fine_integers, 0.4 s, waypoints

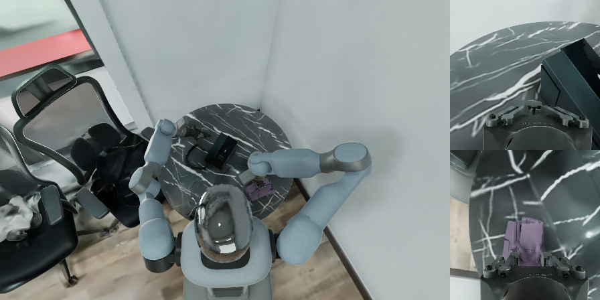R 346 -165 111, 4 -6 -100, 86 50 1, 33. L 684 73 60, 20 -74 -64, -96 -27 1, 0. Camera -113 -6 1377, 47 0 -88, -3 -100 -1
34634,-16457,11092,15353,26653,-443,3344,68448,7327,6012,19597,-14823,9100,0

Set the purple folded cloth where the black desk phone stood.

36913,-10137,6625,15285,26753,-438,0,68424,7303,5986,19598,-14815,9092,0
